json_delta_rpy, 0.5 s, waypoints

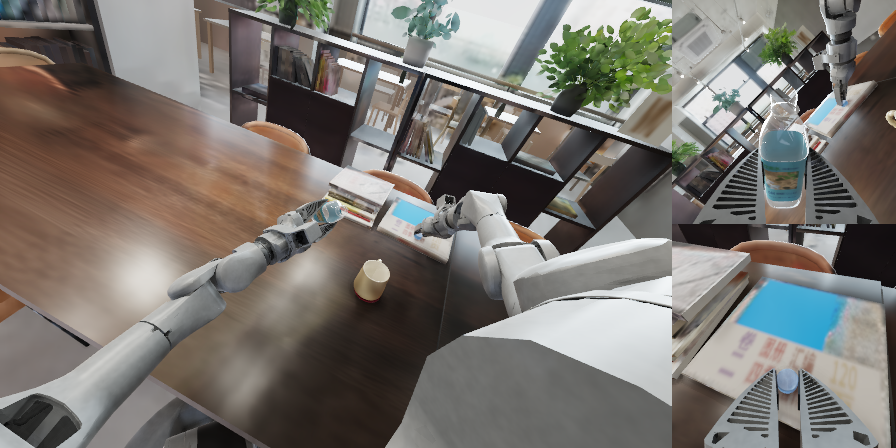R 430 -758 54, 56 -31 -77, -48 -88 1, 27. L 422 -324 197, 53 -85 -5, -61 -34 -72, 57. Base. Head -27 41. Camera -109 -2 649, 65 -44 -61, -39 -89 23

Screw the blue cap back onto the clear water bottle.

{"right": {"position": {"x": -3.0, "y": 2.3, "z": 20.1}, "rotation": {"roll": -0.7, "pitch": 0.0, "yaw": -0.2}, "grip": 0.00}, "left": {"position": {"x": 4.4, "y": 9.0, "z": -1.3}, "rotation": {"roll": -2.4, "pitch": 3.8, "yaw": -0.4}, "grip": 0.14}}
